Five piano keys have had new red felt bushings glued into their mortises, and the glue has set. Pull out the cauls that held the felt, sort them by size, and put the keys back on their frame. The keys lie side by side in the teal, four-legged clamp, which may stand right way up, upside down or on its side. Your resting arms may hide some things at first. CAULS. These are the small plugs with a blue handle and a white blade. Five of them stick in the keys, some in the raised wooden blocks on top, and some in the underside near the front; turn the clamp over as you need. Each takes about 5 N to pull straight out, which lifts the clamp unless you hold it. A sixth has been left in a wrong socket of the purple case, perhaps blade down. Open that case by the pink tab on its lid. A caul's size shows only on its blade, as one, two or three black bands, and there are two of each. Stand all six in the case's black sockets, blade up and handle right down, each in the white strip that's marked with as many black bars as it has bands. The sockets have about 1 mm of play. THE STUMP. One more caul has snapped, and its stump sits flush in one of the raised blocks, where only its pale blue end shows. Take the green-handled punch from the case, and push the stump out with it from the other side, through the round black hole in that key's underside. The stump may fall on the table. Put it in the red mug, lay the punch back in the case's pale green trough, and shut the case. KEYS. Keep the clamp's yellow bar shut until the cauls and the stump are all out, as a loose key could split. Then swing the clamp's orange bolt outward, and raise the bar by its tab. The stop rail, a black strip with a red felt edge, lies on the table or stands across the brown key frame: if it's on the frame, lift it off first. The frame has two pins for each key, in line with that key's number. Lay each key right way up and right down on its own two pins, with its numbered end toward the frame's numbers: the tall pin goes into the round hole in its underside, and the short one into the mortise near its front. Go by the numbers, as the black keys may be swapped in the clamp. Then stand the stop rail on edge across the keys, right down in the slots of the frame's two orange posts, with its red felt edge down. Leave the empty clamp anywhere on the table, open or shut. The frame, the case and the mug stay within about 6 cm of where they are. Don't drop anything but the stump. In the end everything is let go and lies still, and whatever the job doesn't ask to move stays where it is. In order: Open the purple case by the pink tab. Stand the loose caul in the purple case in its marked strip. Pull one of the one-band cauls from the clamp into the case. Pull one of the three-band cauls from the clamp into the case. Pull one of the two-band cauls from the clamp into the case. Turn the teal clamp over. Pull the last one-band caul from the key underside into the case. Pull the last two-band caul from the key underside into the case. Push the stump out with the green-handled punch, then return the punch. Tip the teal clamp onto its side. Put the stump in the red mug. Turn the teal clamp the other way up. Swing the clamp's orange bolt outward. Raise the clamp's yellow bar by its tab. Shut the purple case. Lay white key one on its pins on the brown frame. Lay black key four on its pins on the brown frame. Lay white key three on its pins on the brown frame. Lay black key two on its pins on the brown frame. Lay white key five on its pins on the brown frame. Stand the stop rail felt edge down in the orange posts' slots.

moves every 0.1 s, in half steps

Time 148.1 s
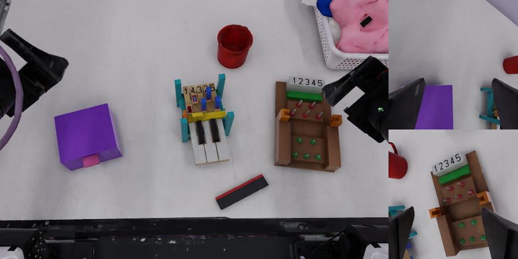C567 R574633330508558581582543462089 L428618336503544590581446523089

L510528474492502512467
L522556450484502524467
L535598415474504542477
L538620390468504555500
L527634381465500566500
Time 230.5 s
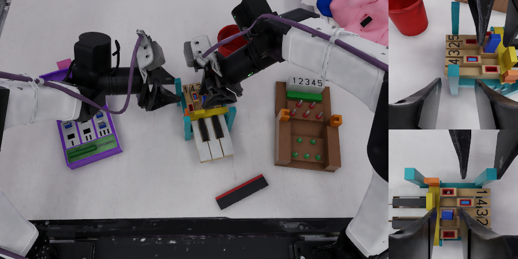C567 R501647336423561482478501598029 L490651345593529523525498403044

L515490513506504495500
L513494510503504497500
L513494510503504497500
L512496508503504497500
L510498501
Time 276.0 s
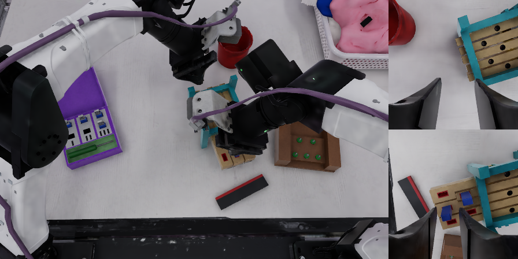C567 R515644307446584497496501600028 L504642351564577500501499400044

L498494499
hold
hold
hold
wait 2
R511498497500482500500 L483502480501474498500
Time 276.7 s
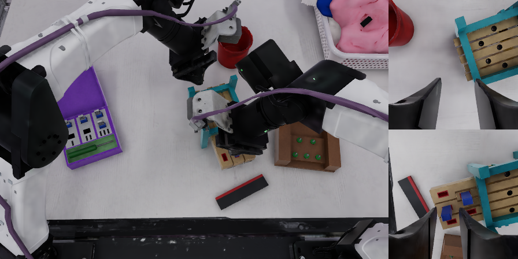C567 R515644307446584497496501600028 L504642350564577499500498400044

R519496491501464503500 L468504456502450494500
R526494489501452503500 L460514446504440495500
R524490484501448504500 L466504460510438495500
R510488487499460504500 L495516494512454495500
R501490490497472503500 L510536514512468495500
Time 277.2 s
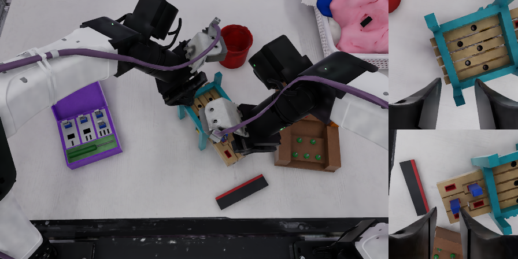C567 R520643307446584488476498597028 L498646339563576512524496403043

R494494492496484501500 L512530521509480497500
R495498496496490501500 L507520517509486499500
R494496500496494501500 L503516509506490502500
R494496500496496501500 L499518502503492503500
R494496500 L499520497501492504500
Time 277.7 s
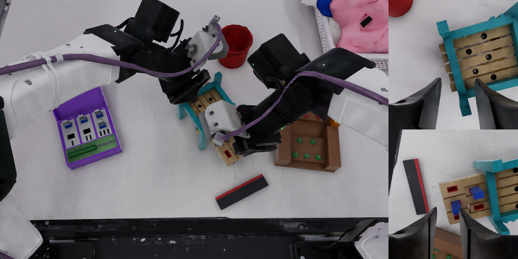C567 R519643306447583484470499595028 L499647342564574520530499405043

L497520497501494504500
L497518497501494504500
L496512499
L497504501
hold
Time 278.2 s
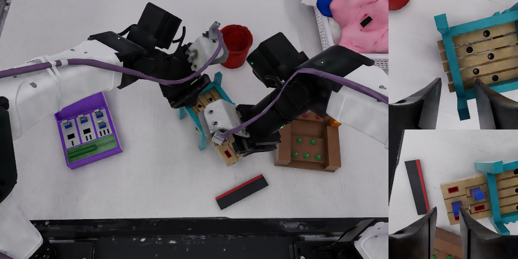C567 R519642306447583483469500595028 L499650342562575522533500406043

hold
hold
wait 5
R502500507500488500500
R503500511499476497500
R507500513499470497500
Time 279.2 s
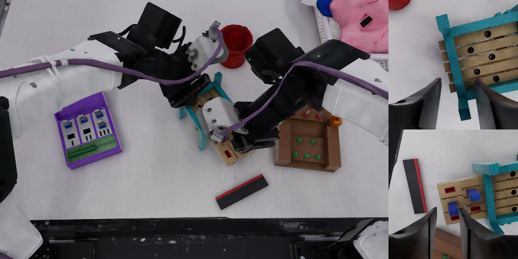C567 R519642307447583481466500594028 L499650342562575522533500406043

R510502509497464497500
R516500503496462499500
R514498496496470499500
R514500490496480499500
R512500483496488499500
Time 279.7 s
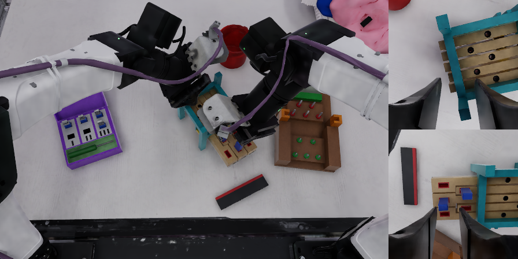C567 R519642310452583473450500587028 L499650342562575522533500406043

R509500486496494501500
R505500489
R505498491
R506500494
R506500495
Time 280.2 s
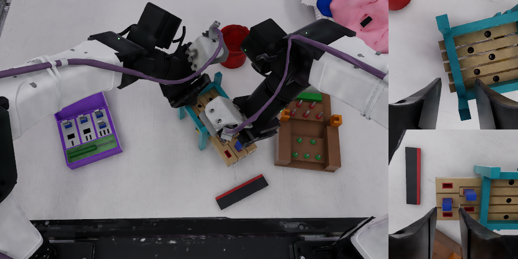C567 R520642309452583470448501586028 L499650342562575522533500406043

R503500497
hold
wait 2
R501512498
R501522496502500501500
R503530497
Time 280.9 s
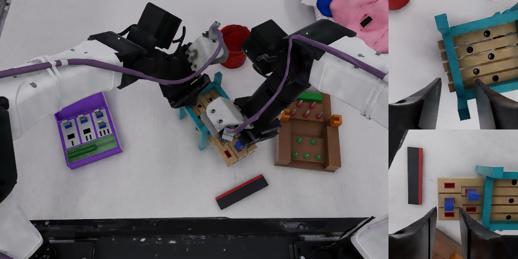C567 R520643308453583469448502586028 L499650342562575522533500406043

R503532497501500503500
R499526502
R498524506
R496524505
R497526503
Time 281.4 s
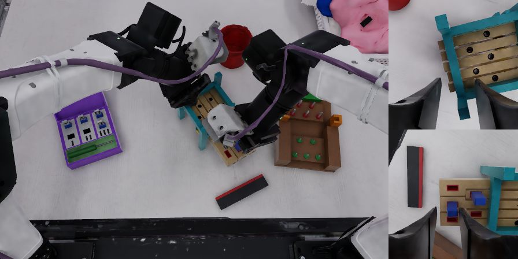C567 R521647308452582469448502586028 L499650342562575522533500406043

R499522504
R499518502
R499514504
R499512502
R499512502
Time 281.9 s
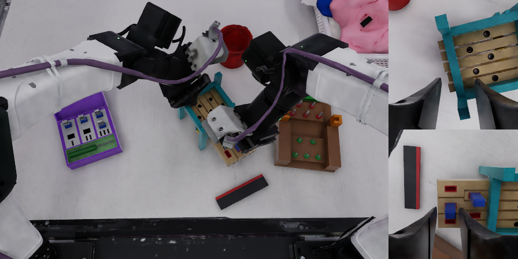C567 R520648308452582470448501586028 L499650342562575522533500406043

R500512500
R500510500
R499506502
hold
hold
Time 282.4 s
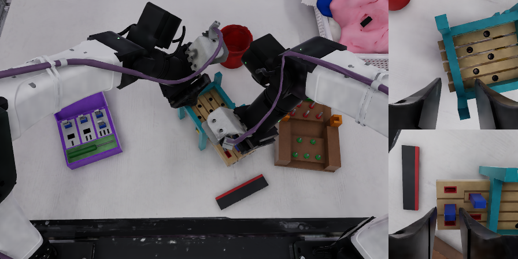C567 R520650308451582470448500586028 L499650342562575522533500406043

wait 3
R503480499 L500480500
R503460499 L500458500
R500438500 L501438503
R499420504 L506418508
R499432502 L508430509
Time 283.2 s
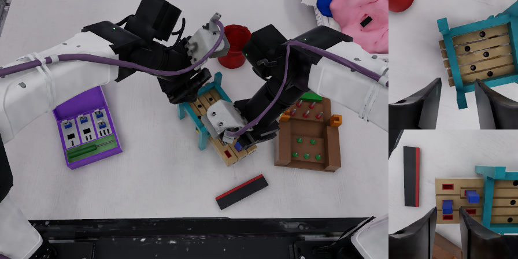C567 R520644309451582471448500586028 L499643342562576521533500406043

R502454494 L503456505
R505472491 L500482500
R502474494 L499494502
R501474498 L503492505
R500474500 L504490508
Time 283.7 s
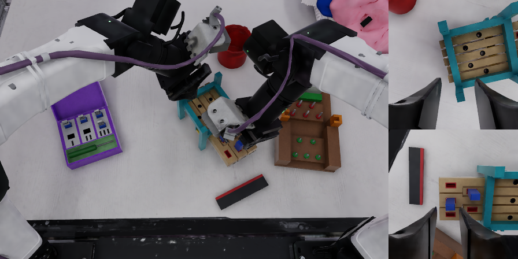C567 R521642308452582469448502586028 L498641341562576521533499406043

R497476501 L505490510
R497480501 L505492510
R498488499 L503498505
R500494500 L499506502
R498500499 L500508500
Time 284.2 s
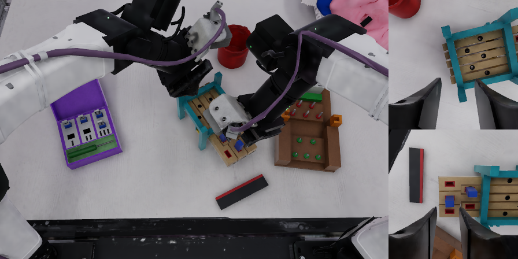C567 R521639309451582471448500586028 L499638342562575522533500406043

L500508500
L500508500
R499510502 L487510496498490499500
R499516504 L476510490498482499500
R499522504498500499500 L468512488498476499500
R499526504 L464508487500472500500
R499524502 L468496496504474499500
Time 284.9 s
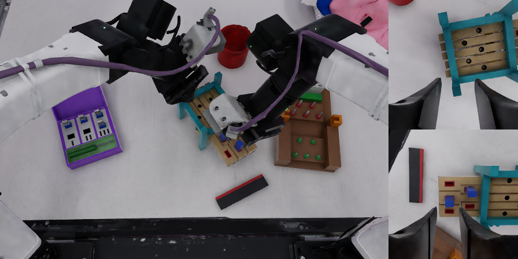C567 R520639309451582471448500586028 L496641339560576524540498408043

R500524500 L472494502505474497500
R500524500 L472500502504476499500
R501524498 L471504499503476499500
R501524498 L470506497503476499500
R501524498 L475502500503482499500
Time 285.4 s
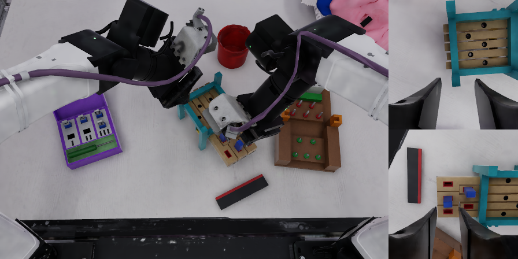C567 R520640309451582471448500586028 L493641338558575530549498413043

R501522496 L482500503504486499500
R501512498 L487498507504490499500
L486502506504490501500
L486502504504492501500
L486502504504492501500
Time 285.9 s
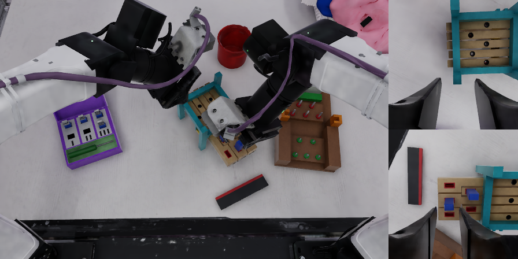C567 R520642309452582469448502586028 L492640338558575533551498414043

L489502503502494501500
L492500504
L495500503
hold
hold
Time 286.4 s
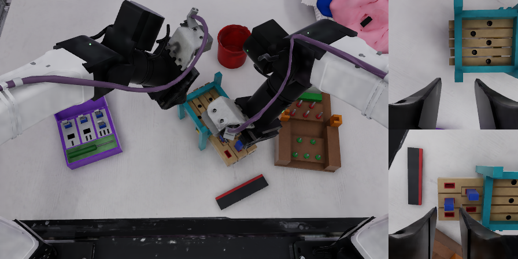C567 R520642309452582469448502586028 L491641338557575535553499415043

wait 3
R500512500 L501514503
R500522500 L503526503502500501500
R500528500 L505534504
R499524502 L505532504502498501500
R496520505 L506528506
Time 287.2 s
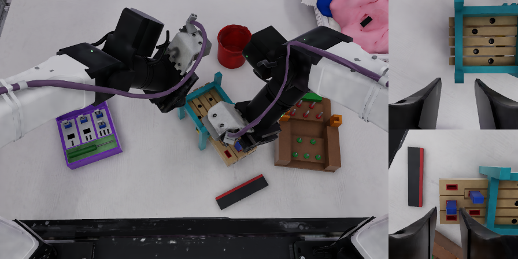C567 R521645308452582469448502585028 L491644338556574536554500416044

R496520505 L506528508
R499520504 L507530504
R499520504 L510532503
R499522502 L510536503
R499520504 L508538500
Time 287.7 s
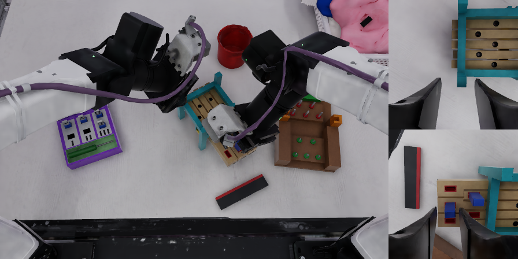C567 R520648308452582470448501585028 L491645339557573538555501416044

R499516502 L509536499
R499512502 L508534496495502503500
R499508502 L508530496495502503500
R500508500 L506530495494502505500
R500508500 L506530495494502505500
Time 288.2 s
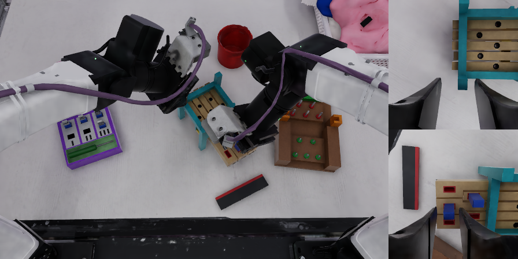C567 R520649309452582470448501585028 L492647340557573538555501416044

R500508500 L506526495494502505500
R500506500 L506516495
L503504499
hold
L499496502
L499496502
L499496502
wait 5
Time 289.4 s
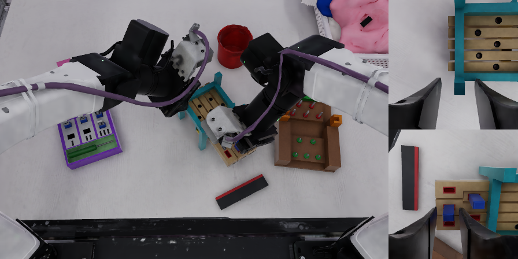C567 R520650309452582469448501585028 L492650339556575536554500416044

R502500501502500501472 L499496502501500498460
R502500501502500501472 L499496502500500500460
R500498500502500501482 L500496500501500498469
R503498499500500500488 L499496502500498500489
R503498499500500500488 L499496502500498500489
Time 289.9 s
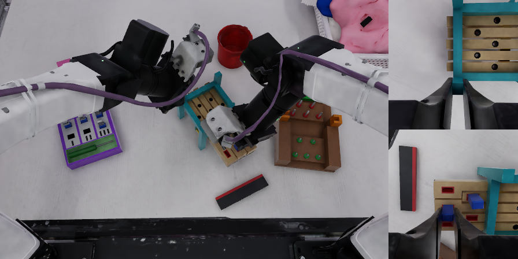C567 R520650309451582470448500585013 L492650339556574536554500416012

R503498499500500500487 L499496502500498500489
R503486499 L499496502
R503476499 L499496502
R503474499 L499496502
R503466499
R503460499
R502454501
R502456501
R500454500
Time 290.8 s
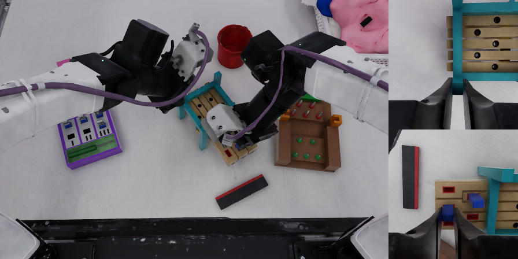C567 R520648309452582469448501585013 L492650338556575536555499416012

R500450500
R498448499 L501498504
R497448501 L501498504
R495452503 L498498506506502502490
R495454503505500504490 L498498508506502502490
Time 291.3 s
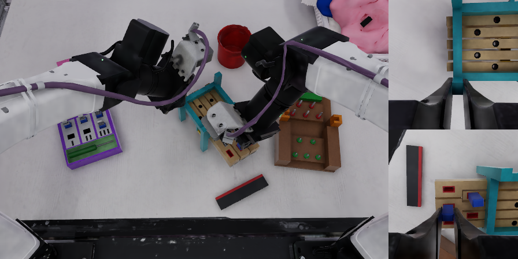C567 R521646309453582468448503585013 L493650338556575535555498416012

R495460503505500504490 L498498508506502502490
R496464501 L501498504
R496468501 L501498503
R495470503
R494472506505500504490
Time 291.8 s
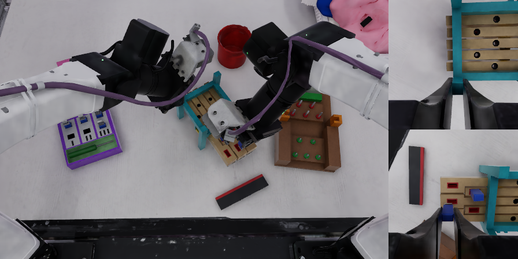C567 R521643308452582469448502585013 L492650339556575536554500416012

R496482507 L504498501
R497492503 L504498501
L504498501
L504498501
R497504501
R497504501
hold
